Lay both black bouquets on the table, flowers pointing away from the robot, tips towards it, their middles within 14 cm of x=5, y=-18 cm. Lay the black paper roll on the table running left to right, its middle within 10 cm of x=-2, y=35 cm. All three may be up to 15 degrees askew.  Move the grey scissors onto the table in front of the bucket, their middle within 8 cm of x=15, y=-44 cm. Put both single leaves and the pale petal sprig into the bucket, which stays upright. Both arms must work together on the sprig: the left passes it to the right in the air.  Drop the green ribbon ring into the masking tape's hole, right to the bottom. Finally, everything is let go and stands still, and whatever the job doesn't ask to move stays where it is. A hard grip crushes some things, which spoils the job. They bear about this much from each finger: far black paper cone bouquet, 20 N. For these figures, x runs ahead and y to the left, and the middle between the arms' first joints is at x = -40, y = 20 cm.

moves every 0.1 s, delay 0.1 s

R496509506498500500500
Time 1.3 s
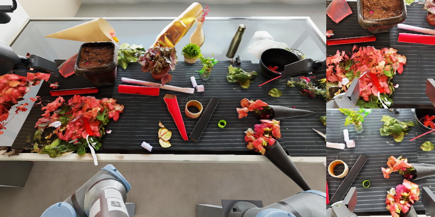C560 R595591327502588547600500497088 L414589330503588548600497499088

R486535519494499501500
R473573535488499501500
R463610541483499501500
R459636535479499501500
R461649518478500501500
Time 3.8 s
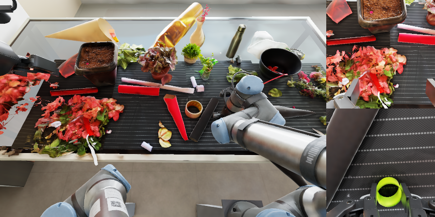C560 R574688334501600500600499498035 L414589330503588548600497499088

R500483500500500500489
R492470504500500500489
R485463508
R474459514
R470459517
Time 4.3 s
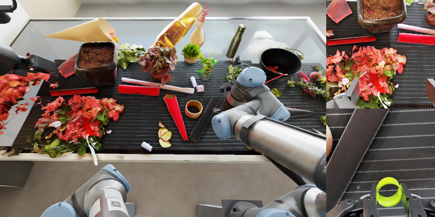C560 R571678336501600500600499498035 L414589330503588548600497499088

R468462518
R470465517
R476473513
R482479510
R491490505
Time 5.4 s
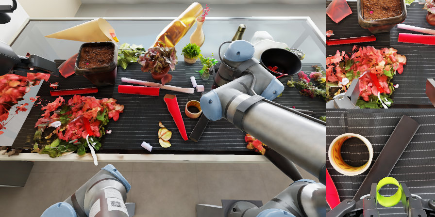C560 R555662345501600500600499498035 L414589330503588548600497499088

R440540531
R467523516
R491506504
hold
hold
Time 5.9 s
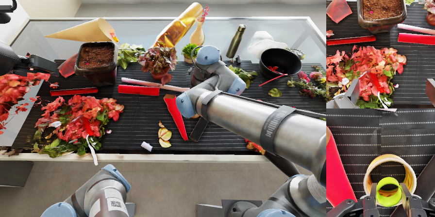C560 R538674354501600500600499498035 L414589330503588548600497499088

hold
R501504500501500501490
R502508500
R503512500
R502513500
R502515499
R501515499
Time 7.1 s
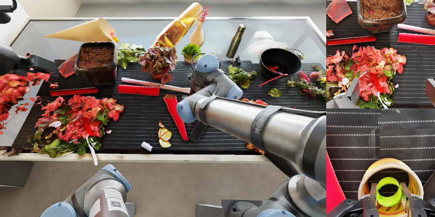C560 R539682354500600501600500498035 L414589330503588548600497499088

R500501500500500500507
R500489500500500500507
R501478500
R500464498501503506500
R500459495502505511500
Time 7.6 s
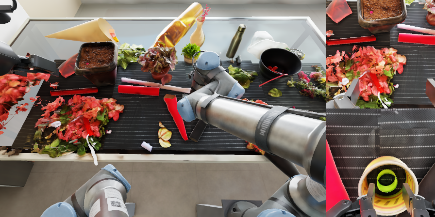C560 R539679354500600501600500498042 L414589330503588548600497499088

R501459492503508517500
R501463491504508519500
R501466491504509520500
R500466491504508520500
R501466491504508520506
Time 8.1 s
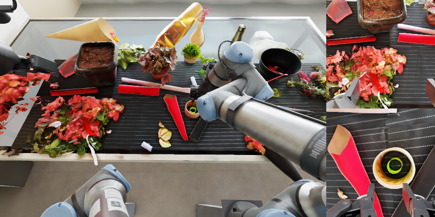C560 R539660351473596507595527487042 L414589330503588548600497499088

R501466491504508520506
R501465491504509520507
R501466492504509520500
R501467491504509520500
R501467492504508519500
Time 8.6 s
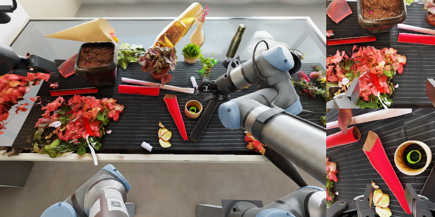C560 R539646347449584517581554479048 L414589330503588548600497499088

R501474493503506515500
R501480495502505511500
R501491497501503505500
R500496499
hold
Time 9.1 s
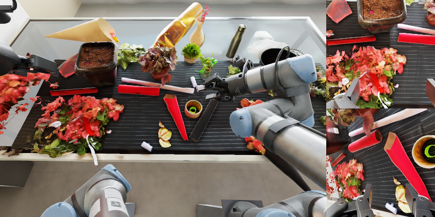C560 R540635344434570526565571474049 L414589330503588548600497499088

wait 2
L502503502
L506511508498501498500
L514523516495501496500
L524537523492502494500
L536549528490502494500
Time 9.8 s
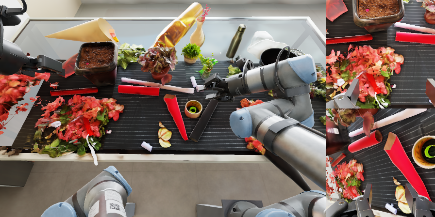C560 R539635344434570527565571474049 L416593333505589546600495499087

L548561530489503494500
L561570529487503495500
L574579523486503497500
L584585513485503499500
L591589501485503501500
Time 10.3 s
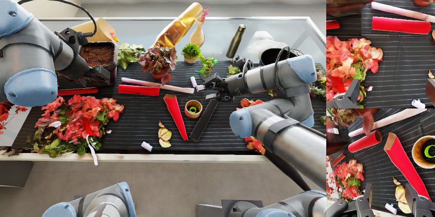C560 R539635344434570527565571474049 L439620345514595529599486496087

L594590487486503503500
L592588474487503505500
L585583463489504507500
L574576457491503507500
L562566454493503507500
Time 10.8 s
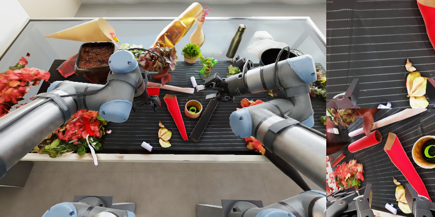C560 R539635344434570527565571474049 L483663337509599506599492494087

L548554457495502507500
L534540464497502506500
L520525477499501504500
L508511489
L502503497
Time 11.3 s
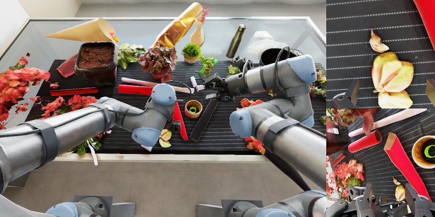C560 R539635344434570527565571474049 L501683321500600500600500491087

L499501500
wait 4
L501502500499498500495
L502504501499496499495
L502508501499495499495
L502509502500497499500
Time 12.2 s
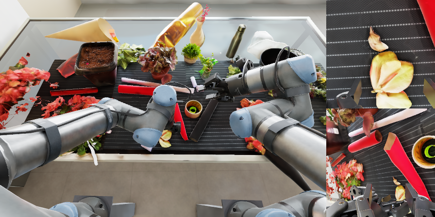C560 R539635344434570527565571474049 L501684321500600499600500494083

L501511500
L501511500
L500511500
L500511500
L500507500
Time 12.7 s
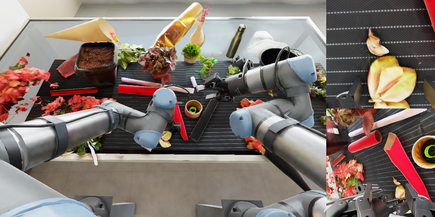C560 R539635344434570527565571474049 L501689321501600499600499496083

L501504499
L501500500500500500472
L501500500500500500472
L500499500500500500473
L500499500500500500488
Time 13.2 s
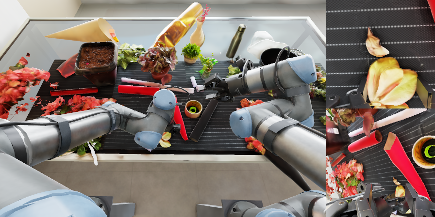C560 R539635344434570527565571474049 L501690321501600499600499496066

L500488500500499500488
L500477500500499500488
L504470505499498499490
L507473508498497499490
L506483508499497499490
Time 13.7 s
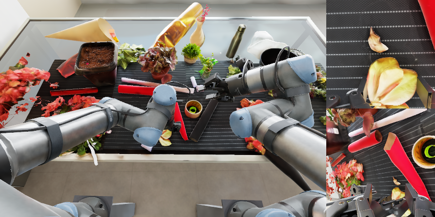C560 R539635344434570527565571474049 L502683322501600498600499497066

L502492503
hold
hold
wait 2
L502499501499498499490
L508498504496491496490
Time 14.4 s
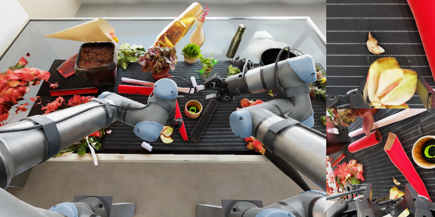C560 R539635344434570527565571474049 L503680323502600498600498499066

L516495508492483491490
L523491513488474487490
L529485518484468485490
L532479523480462484490
L532472528477460483490
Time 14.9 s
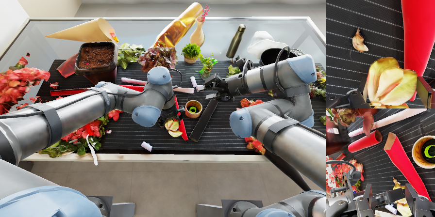C560 R539635344434570527565571474049 L510677327518598487595487529066

L530467533475459483490
L526463537474462484490
L521463538475465486490
L515465536477470488490
L511472529482477491490
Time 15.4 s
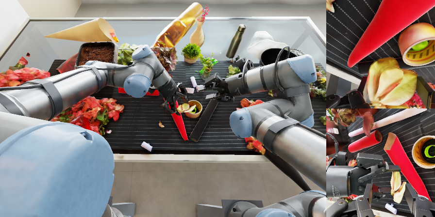C560 R539635344434570527565571474049 L524661343556579474552491585066

L506482520488486494490
L502492509495494497490
L500498503
hold
hold
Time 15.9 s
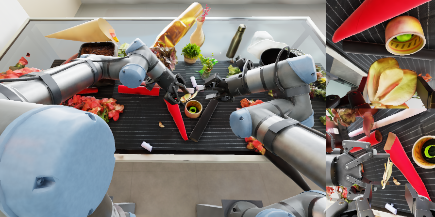C560 R539635344434570527565571474049 L526654349566571474536500593066

hold
R490511505
R471533513
R462542515499499499500
R475529509
R492508503
hold
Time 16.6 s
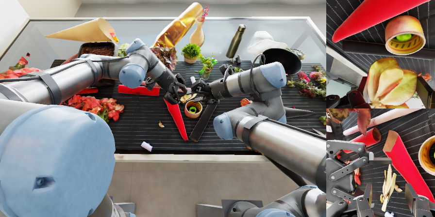C560 R529646348434571525566570474049 L526654350566571474536500593066

hold
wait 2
R500499501501500500460
R500499501500500500460
R500499500500500500460
R500500499500500500472
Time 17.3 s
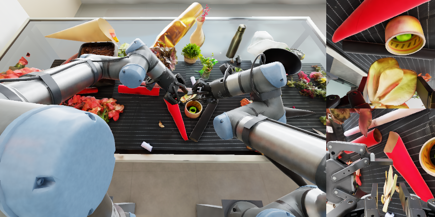C560 R529646349435571526566570474025 L526654350566571474536500593066

R500500499501500501487
R500500500500500501487
R499500500500500500487
hold
L500501500500500500522
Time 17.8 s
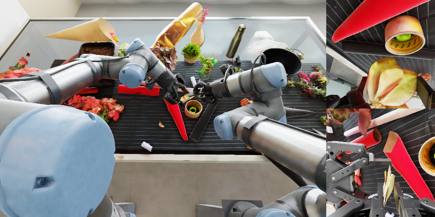C560 R530646349434571526566570474017 L526654350566571475536500593066

L501500499500500500522
L495495501500500500522
L490489503500500500512
L481480507
L477474509
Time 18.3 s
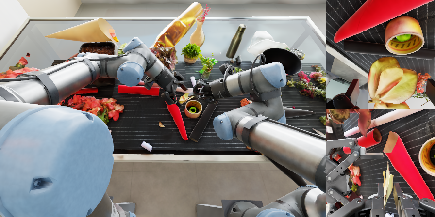C560 R529646349435571526566570474016 L524652350566570474536500593088

L478476509
L482480507
L491490504
L496494502
hold
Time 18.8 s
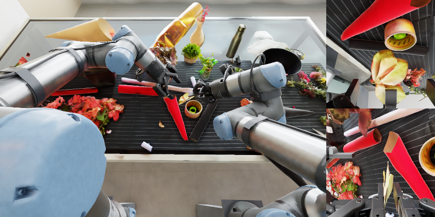C560 R529646349435571526566570474016 L516644353566570474536500593088

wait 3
R505493502500500498490
R509486504500499497490
R523477512500498490490
R534475518500496486490
R543471523500496481490
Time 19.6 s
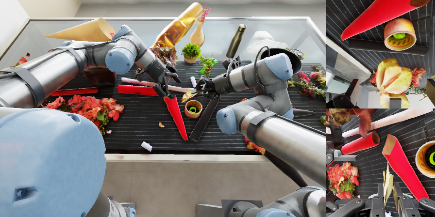C560 R534641351439576524572565476016 L516644353566571475536500593088

R545471524500495481490
R545470524500496480490
R546470524500495481490
R543471523500496482490
R542473522500496482490
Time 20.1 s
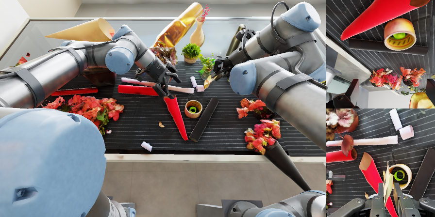C560 R552629360461589521588543481016 L516644353566571475536500593088

R532480517500497486490
R525485513500497489490
R512493506500499495490
R506497503
hold
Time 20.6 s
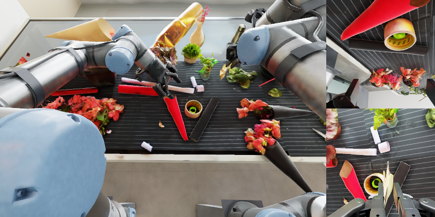C560 R566619368478596520596525486016 L516644353566571475536500593088

hold
R509503509501499497490
R531510531504498491490
R565518560507496481490
R600527582507494472490
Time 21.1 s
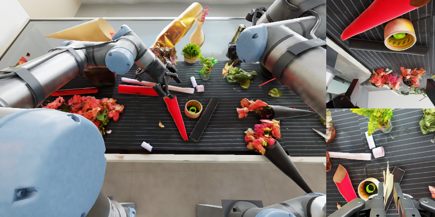C560 R569621371482596521597521487016 L516644353566571475536500593088

R627533589505492466490
R588523557502495477490
R596524550500495476490
R609526546497496473490
R597523540497496476490
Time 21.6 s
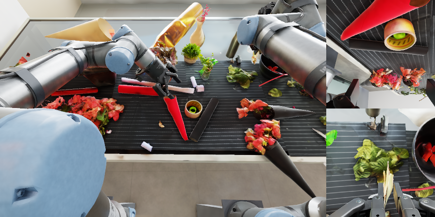C560 R618633404523593528597477497016 L516644353566571475536500593088

R585520526495498480490
R574518518495498482490
R576518517495498483490
R534509506497499492490
R509502502
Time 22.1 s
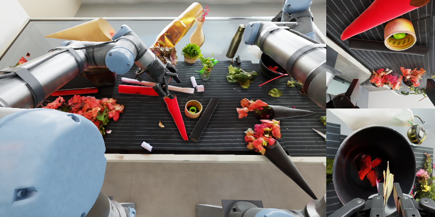C560 R656642415549584523586448504016 L516644353566571475536500593088

hold
hold
hold
R507524506
R522568512
R529586512
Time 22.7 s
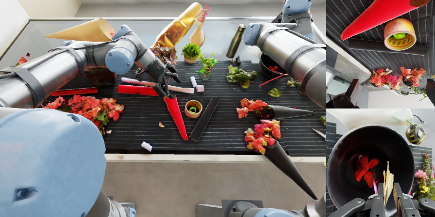C560 R657644416550584523585448504016 L516644353566571475536500593088

R520559505
R506518501
hold
hold
hold
R500500500500500500523
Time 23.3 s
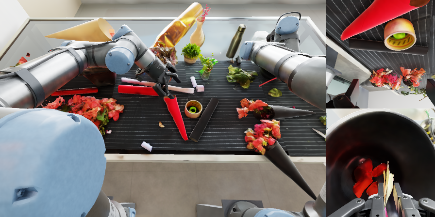C560 R664665419550583522585448504016 L516644353566571475536500593088

R500500500500500500523
R498491499500500500523
R495481497500500500514
R491465491500499502500
R489456486500498504500
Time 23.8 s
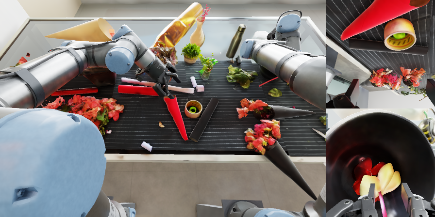C560 R663662418550584522585448504039 L516644353566571475536500593088

R491457471499496510517
R495463459497494514517
R497468450497492517530
R497468449497492518518
R497470451497492517526
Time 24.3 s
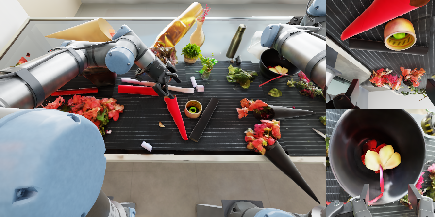C560 R660646405535591523592462512056 L516644353566571475536500593088

R498471453497493517514
R498478464497494513517
R499482472498496510507
R499491487499498504506
R500494494
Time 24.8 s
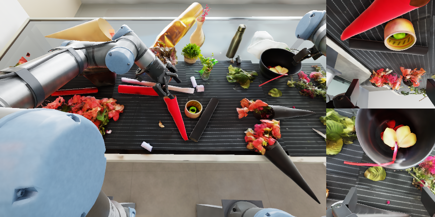C560 R659634386509597520596486523088 L516644353566571475536500593088

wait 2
L501503498501502501500
L506509494505508502500
L512519488510516504500
L518529484515525506500
L521536480519532508500
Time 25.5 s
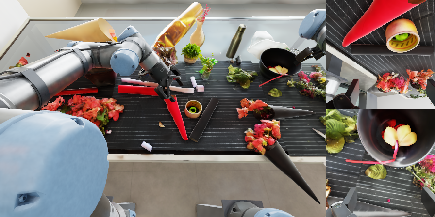C560 R659633385509597521596487523088 L519648351560575473548494588088

L524540478523539508500
L526542476525544508500
L528543476525547509500
L528541477524548510500
L528538480523548510500
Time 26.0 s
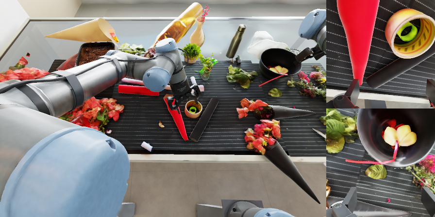C560 R659633385509597521596487523088 L531665341531591474591479535088

L528532483521547509500
L527527485519544509500
L525521486517539508500
L521517488514532507500
L516512491510524506500
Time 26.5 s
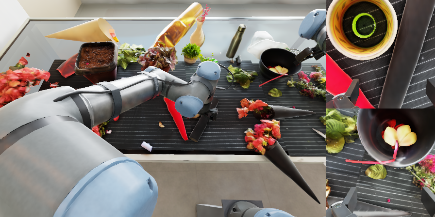C560 R659633385509597521596487523088 L543677333505600493593493464088

L509509494506515504500
L504505497502507502500
L501503499
L500502500
hold
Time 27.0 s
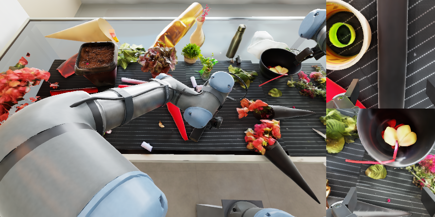C560 R659633385509597521596487523088 L546679331500600500585500447088

hold
hold
hold
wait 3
L500504500500500500476
L500509499500500500476
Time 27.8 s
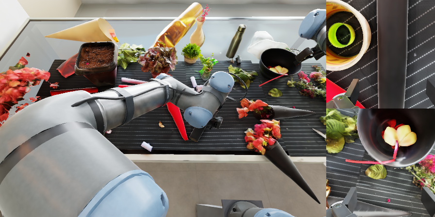C560 R659633385509597521596487523088 L546680331500600499585500447087

L500512499500500500478
L500513498500500500494
L500513499
L500514498
L500513499
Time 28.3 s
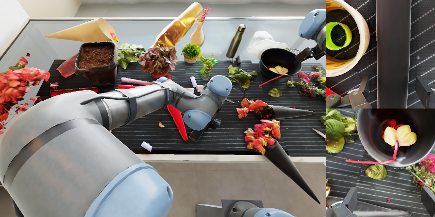C560 R659633385509597521596487523088 L546685331500600499585500447065

L500513499
L500508499500500500468
L500504499500500500468
L500500499500500500470
L500500499500500500487
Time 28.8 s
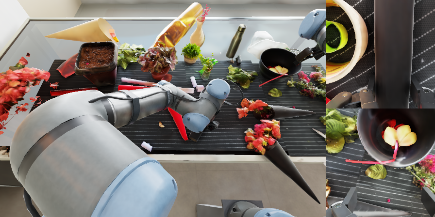C560 R659633385509597521596487523088 L546689331500600499585500447046

L500489499500500500488
L500477499500500500488
L492459499500503500488
L483450499501507499490
L465452497501515499490
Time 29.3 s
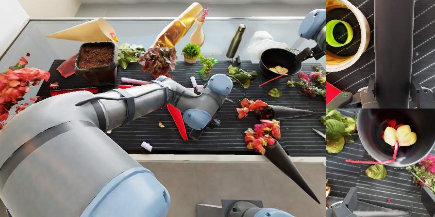C560 R659633385509597521596487523088 L545680331500600499584500445045

L453460494500519500490
L445465493500522500490
L445464494500522500490
L444464494501523500490
L445465494500522500490
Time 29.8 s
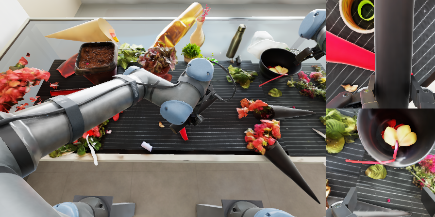C560 R659633385509597521596487523088 L523662328500600499563499422045

L444465494500522500490
L445465494500522500490
L446466494501522500490
L448467494501521500490
L458474495500517500490
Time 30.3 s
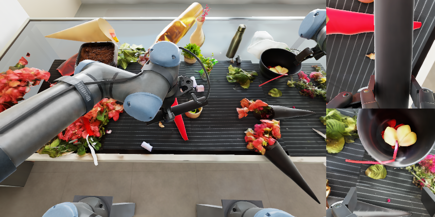C560 R659633385509597521596487523088 L499646326500600500533500405045

L468480496500513500490
L484490498500506500490
L493495499
hold
hold
